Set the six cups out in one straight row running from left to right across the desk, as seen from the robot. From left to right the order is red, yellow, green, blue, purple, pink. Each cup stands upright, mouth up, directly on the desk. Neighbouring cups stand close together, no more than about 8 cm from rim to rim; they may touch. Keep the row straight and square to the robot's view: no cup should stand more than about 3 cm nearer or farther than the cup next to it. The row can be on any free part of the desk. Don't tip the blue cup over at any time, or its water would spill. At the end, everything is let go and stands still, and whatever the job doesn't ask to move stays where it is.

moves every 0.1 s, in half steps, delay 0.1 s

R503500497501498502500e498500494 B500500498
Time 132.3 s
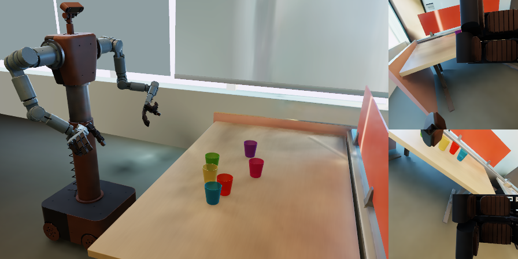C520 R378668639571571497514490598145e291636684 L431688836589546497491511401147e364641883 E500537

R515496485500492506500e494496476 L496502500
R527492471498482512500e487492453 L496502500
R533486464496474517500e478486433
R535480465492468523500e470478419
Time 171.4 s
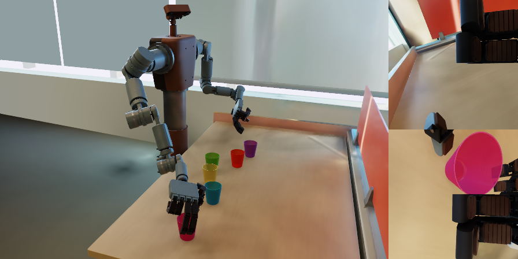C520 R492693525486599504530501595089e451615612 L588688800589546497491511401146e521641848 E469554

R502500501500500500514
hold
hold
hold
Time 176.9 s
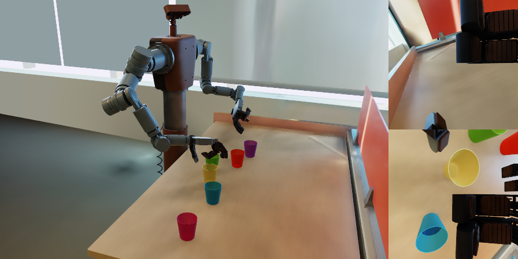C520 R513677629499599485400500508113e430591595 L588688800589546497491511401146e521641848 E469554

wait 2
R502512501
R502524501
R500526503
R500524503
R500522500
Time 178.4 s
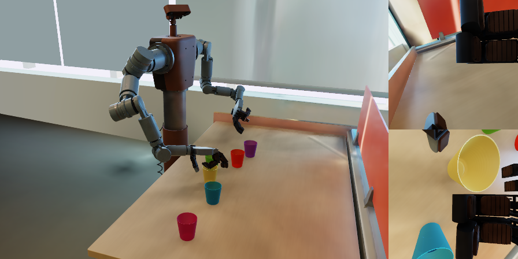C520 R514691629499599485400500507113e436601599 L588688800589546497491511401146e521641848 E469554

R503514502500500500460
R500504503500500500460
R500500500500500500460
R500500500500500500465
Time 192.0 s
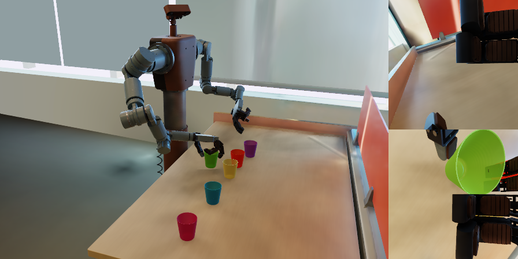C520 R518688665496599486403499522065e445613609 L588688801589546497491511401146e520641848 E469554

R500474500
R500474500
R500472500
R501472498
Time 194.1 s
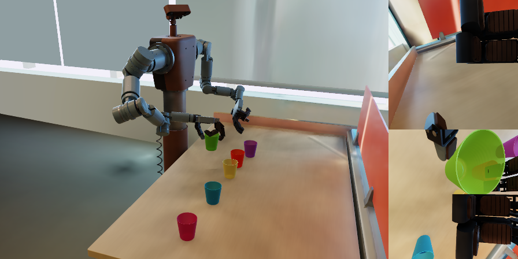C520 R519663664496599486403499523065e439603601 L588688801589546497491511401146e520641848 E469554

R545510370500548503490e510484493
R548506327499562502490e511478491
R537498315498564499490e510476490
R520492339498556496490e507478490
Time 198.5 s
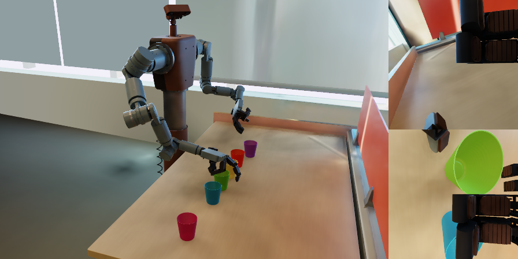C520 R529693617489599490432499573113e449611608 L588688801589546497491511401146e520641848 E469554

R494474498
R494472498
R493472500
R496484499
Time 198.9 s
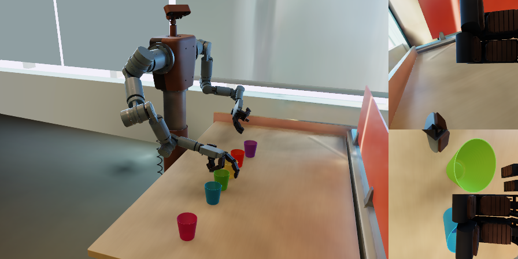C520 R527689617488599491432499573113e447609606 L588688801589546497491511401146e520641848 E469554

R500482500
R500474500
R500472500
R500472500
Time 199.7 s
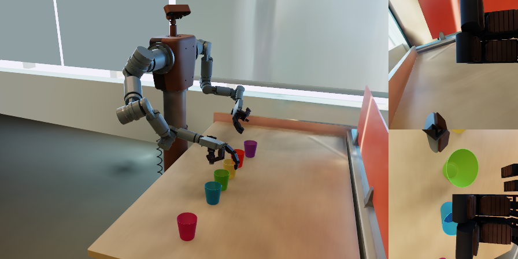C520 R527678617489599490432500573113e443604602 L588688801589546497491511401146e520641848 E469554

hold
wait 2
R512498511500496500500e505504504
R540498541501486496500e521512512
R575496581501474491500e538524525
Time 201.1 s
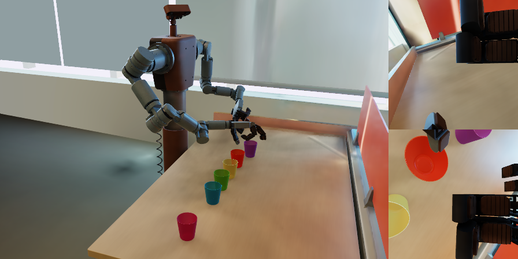C520 R570674681507599488403510522113e468618630 L588688800589546497491511401146e521641848 E469554

R531512621496482512500e534514590
R517514600499486512500e524508576
R506514571499490512500e515504558
R501510540500494507500e508502533
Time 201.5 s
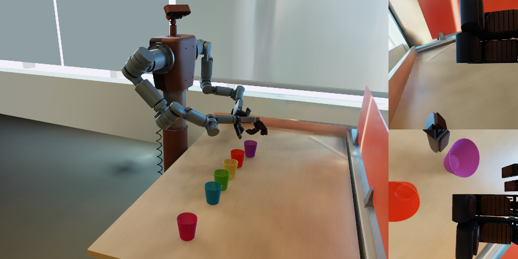C520 R576676703502599486401503510113e475621647 L588688800589546497491511401146e521641848 E469554

R501504516e502500514
hold
hold
hold
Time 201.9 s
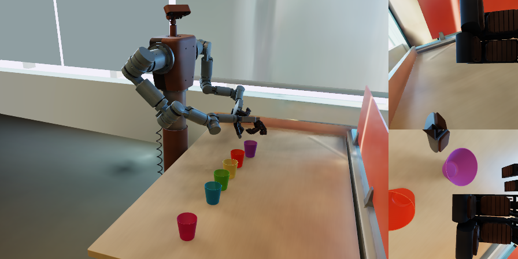C520 R576677708499599485400500508113e476621651 L588688800589546497491511401146e521641848 E469554

hold
R497512500
R494522501
R494526501
R497524500
R500522500
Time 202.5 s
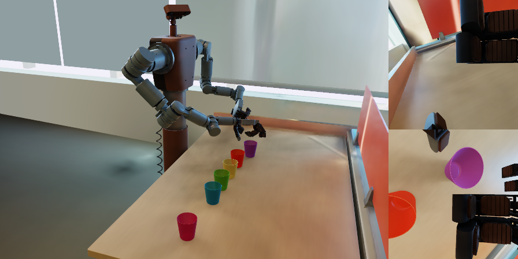C520 R575681708499599486400500508113e476621652 L588688800589546497491511401146e521641848 E469554

R500520500
R500520500
R500520500
R500522500
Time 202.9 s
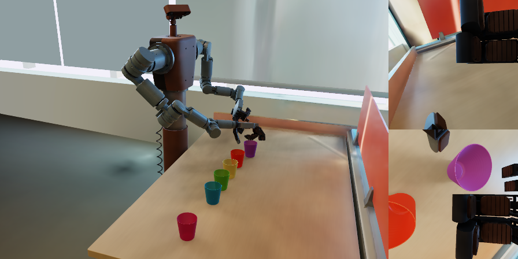C520 R574686709498599486400499508113e477621656 L588688800589546497491511401146e521641848 E469554

R503524502
R506526502
R506526502
R504524501
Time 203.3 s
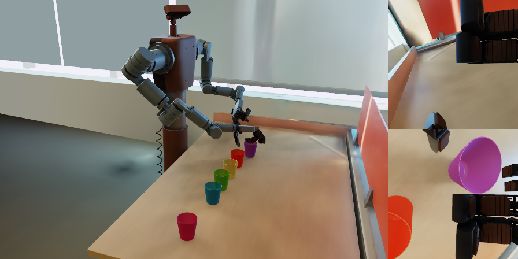C520 R575691709498599486400499508113e478620661 L588688800589546497491511401146e521641848 E469554

R502512501497500500460
R502502501497500500460
R500500503501500498460
R500500500498500499465
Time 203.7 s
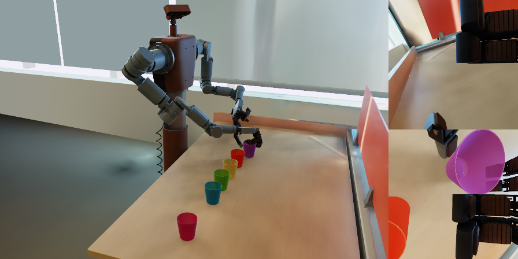C520 R576693709499599485400500508068e479620667 L588688800589546497491511401146e521641848 E469554

R500500500500500500481
R500500500502500501482
R501502498498500499482
R502486501
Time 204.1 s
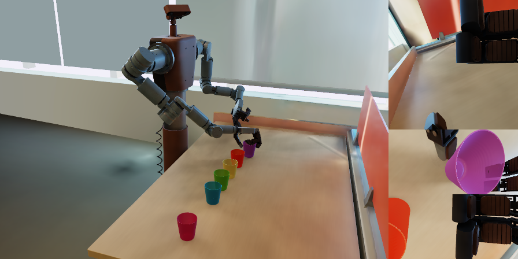C520 R576694709498599486400500508065e478620667 L588688800589546497491511401146e521641848 E469554

R500476500
R498472499
R498472499
R500472500
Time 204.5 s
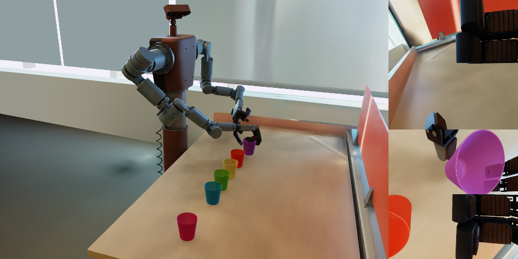C520 R575690709499599485400500507065e478620661 L588688800589546497491511401146e521641848 E469554

R499474502
R500474500
R500482500
R499482502
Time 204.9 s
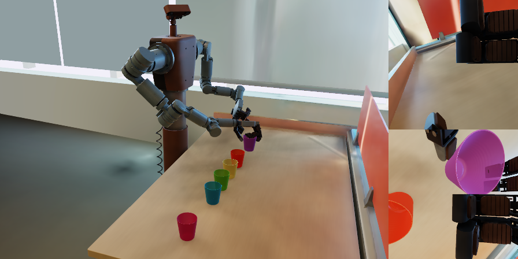C520 R576683709499599485400500508065e477621655 L588688800589546497491511401146e521641848 E469554

R499478502
R499474502
R500474500
R499476502
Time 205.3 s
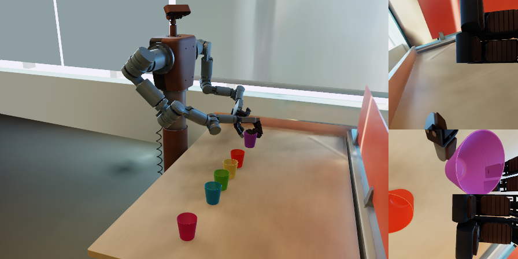C520 R576678709500599484400501508065e476621653 L588688800589546497491511401146e521641848 E469554

R499474502
R499474502
R499484502
R498484503
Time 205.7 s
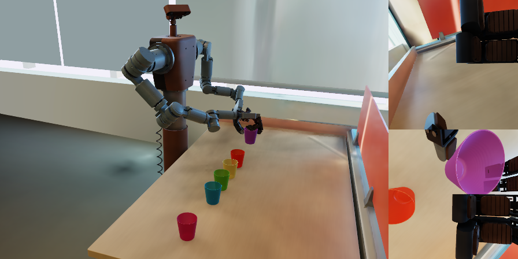C520 R576672709500599485400501508065e474623651 L588688800589546497491511401146e521641848 E469554

R499478502
R498474503
R499476502
R498476503
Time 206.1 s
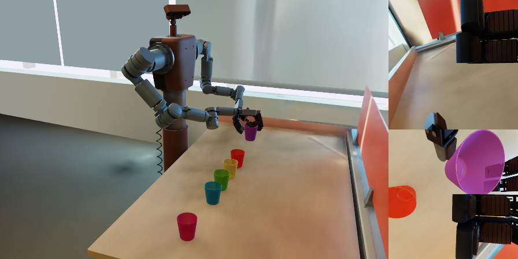C520 R576667708500599484400501508065e472624650 L588688800589546497491511401146e521641848 E469554

R498474503
R499474504
R499484504
R498496503
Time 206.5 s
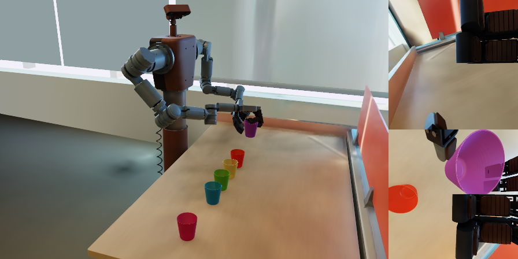C520 R576662709499599485400500508065e471625650 L588688800589546497491511401146e520641848 E469554

R499504502
R499504502
hold
R499504502
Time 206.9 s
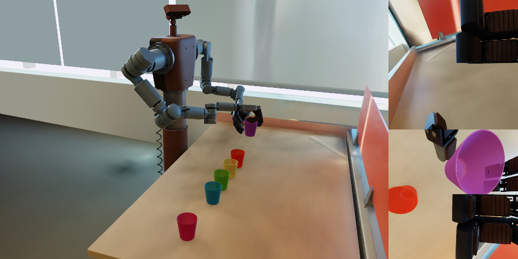C520 R576661709499599485400500507065e471625650 L588688800589546497491511401146e520641848 E469554

hold
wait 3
R500502493e499498494
R502504467499506502490e497498480
R504508429499514502490e492496463
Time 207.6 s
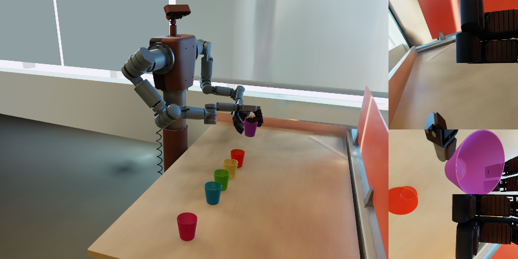C520 R576662708498599485400499509064e471624649 L588688800589546497491511401146e520641848 E469554

R501510400500518500490e486492443
R498512366497524500490e481486427
R491512341497530500490e474480417
R481510321497534500490e467474409
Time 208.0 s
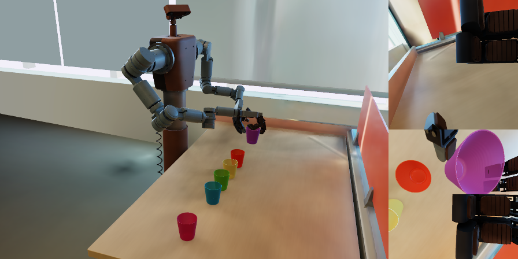C520 R576664689496599485402499521064e469623639 L588688801589546497491511401146e520641848 E469554

R468508305498538503490e457466405
R454504290499542502490e448458404
R437498282499544502490e440450405
R416492277498548503490e431442411
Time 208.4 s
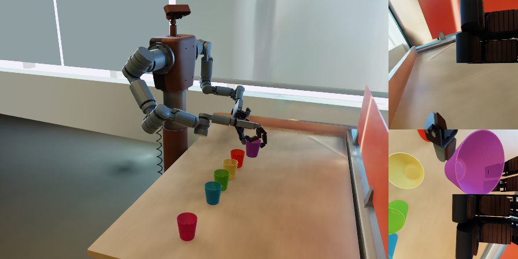C520 R568665643490599488414498551064e458615617 L588688801589546497491511401146e520641848 E469554

R400486280499550502490e424438421
R386482289497552500490e420436433
R372476302497552500490e418436446
R365472321498550499490e417438458
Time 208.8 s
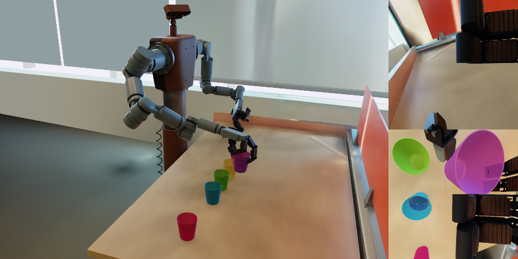C520 R546662598485599492439498579064e443602602 L588688801589546497491511401146e520641848 E469554

R361468341498550499490e422442468
R365470366497546500490e428446477
R376472391498540499490e436454486
R396476418498532499490e446464493
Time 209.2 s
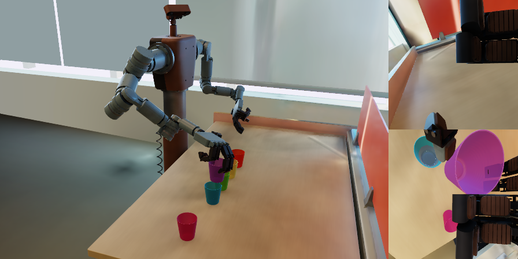C520 R521656569484599496467499594064e429591595 L588688801589546497491511401146e520641848 E469554

R420480443498524499490e461474496
R453488469498514499490e477484498
R482496487e490494500
hold
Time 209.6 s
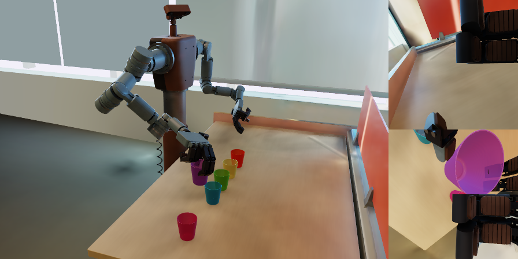C520 R503652556485599498486500599064e420585594 L588688800589546497491511401146e521641848 E469554

hold
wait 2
R502512501
R500524500
R499528502
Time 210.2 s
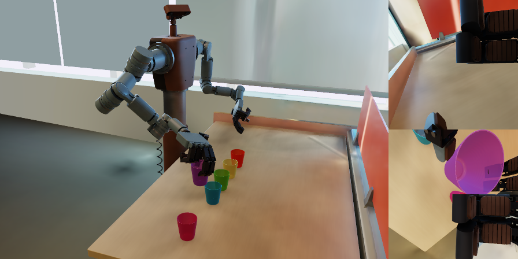C520 R504653556485599498486500599064e420586594 L588688800589546497491511401146e521641848 E469554

R500528500
R500530500
R500530500
R499526502
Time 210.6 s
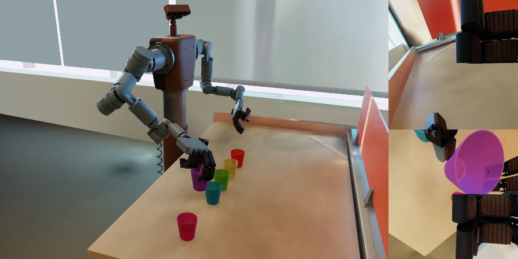C520 R504659556485599498486500599064e422588595 L588688800589546497491511401146e521641848 E469554

R500524500
R500528500
R500530500
R500530500
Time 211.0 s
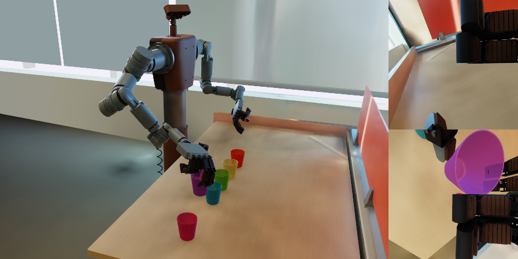C520 R504665556485599498486500599064e425591595 L588688800589546497491511401146e521641848 E469554

R500528500
R499528502
R500526500
R500526500
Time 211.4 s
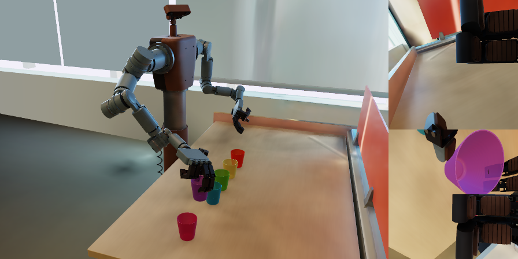C520 R504670556485599498486500599064e427594596 L588688800589546497491511401146e521641848 E469554

R500528500
R499530502
R499528502
R500528500
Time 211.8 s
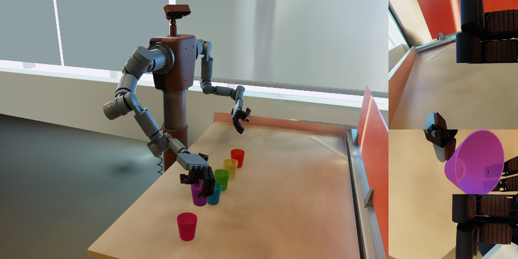C520 R504677556485599498486500599064e430597597 L588688800589546497491511401146e521641848 E469554

R500528500
R500526500
R500526500
R500528500
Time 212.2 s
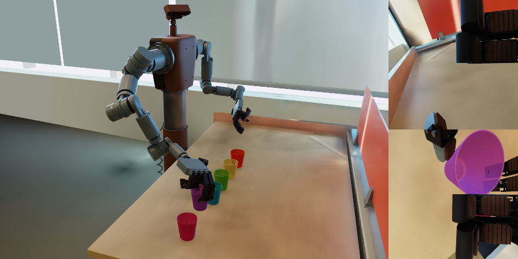C520 R504682555486599497486501599064e433600599 L588688800589546497491511401146e521641848 E469554

R500530503
R499530502
R500530500
R500528500
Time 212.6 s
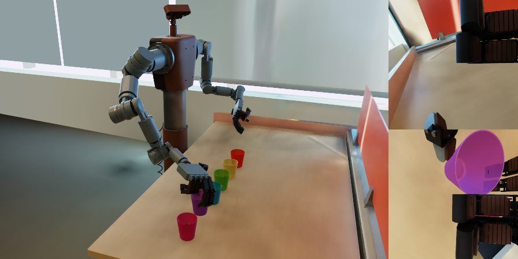C520 R504688555486599497486501599064e435604601 L588688800589546497491511401146e521641848 E469554

R502524501
R500520503
R499516502
R500510500500500500540
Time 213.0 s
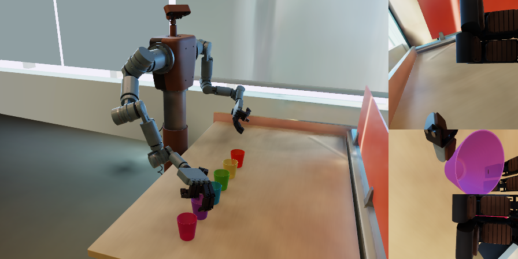C520 R504692556486599497486501599064e437607603 L588688800589546497491511401146e521641848 E469554

R500502500500500500540
R500500500500500500540
R500500500500500500525
R500500500500500500514
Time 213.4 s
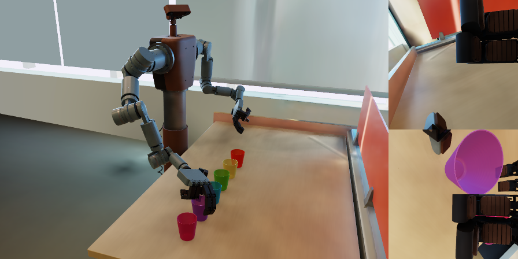C520 R504693556486599497486501599105e438607603 L588688800589546497491511401146e521641848 E469554

hold
hold
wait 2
R499488502
R496476502
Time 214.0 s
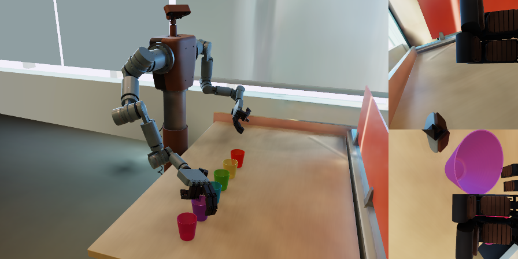C520 R504693556485599498486500599113e438607603 L588688800589546497491511401146e521641848 E469554

R493472503
R493472503
R495472504
R497484500
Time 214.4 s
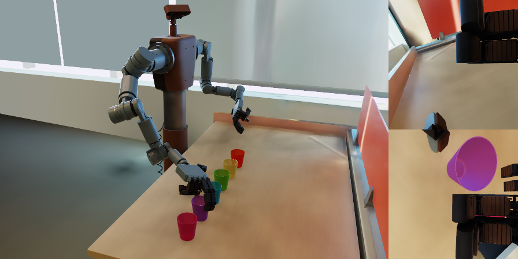C520 R502688557485599498486500599113e434604601 L588688800589546497491511401146e521641848 E469554

R498484499
R500476500
R500470500
R500470500
